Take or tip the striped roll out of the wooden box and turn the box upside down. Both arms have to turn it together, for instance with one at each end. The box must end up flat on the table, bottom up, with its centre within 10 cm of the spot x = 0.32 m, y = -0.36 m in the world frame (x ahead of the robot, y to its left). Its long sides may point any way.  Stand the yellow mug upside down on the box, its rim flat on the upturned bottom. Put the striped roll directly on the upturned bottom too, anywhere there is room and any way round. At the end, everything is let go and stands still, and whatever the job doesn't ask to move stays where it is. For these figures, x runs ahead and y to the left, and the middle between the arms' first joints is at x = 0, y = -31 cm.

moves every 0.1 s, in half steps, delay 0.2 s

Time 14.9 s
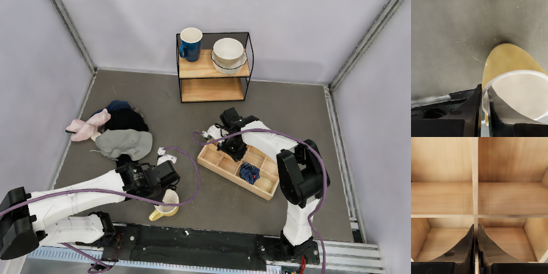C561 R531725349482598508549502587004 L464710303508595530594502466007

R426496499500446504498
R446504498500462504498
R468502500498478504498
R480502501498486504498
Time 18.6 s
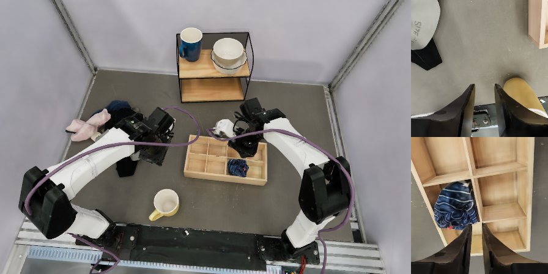C561 R539707347458591508535508593014 L463699335511595530594500465026

R588476526526518588500 L576522579535600427493
R580480522528516584491 L582514582539602423490
R570484521528514580495 L584508580541602421494
R537518515522502559500 L581504574544602419494
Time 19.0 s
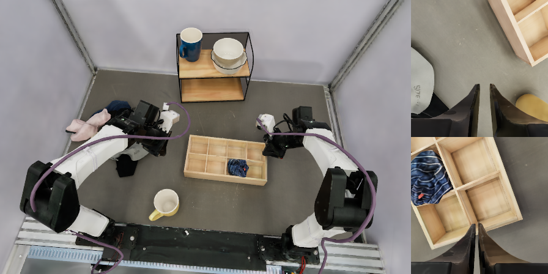C561 R559707350433570525550517585003 L467706346546585526573481434014

R513542509517494541500 L577500569544602417500
R496558506514490525500 L568502561543582427494
R495564510513490517500 L558502558542564437500
R497564510513492513500 L545518535535542451500
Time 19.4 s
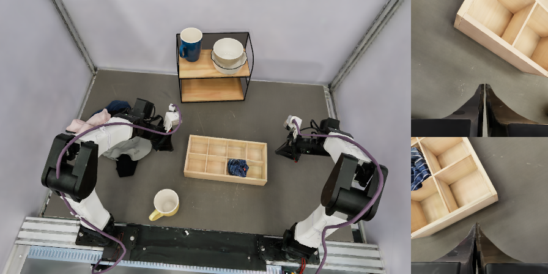C561 R569712352421551535552525582000 L474717355576565506534469411002

R499562510511496511500 L532532526528528464500
R494546506511498509500 L526524524522516472500
R488532505511498509500 L521518517516510477500
R488514503511498509500 L517500509513508481500
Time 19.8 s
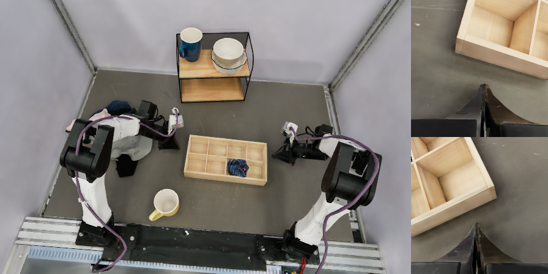C561 R569723353419549533549525584000 L479726359585552497512475404000

R486504503509498511500 L513492507509508483500
R486498499505498512500 L508492501505506488500
R486498497503498512500 L506492500501506488500
R483498493501498514500 L506494498501506488500
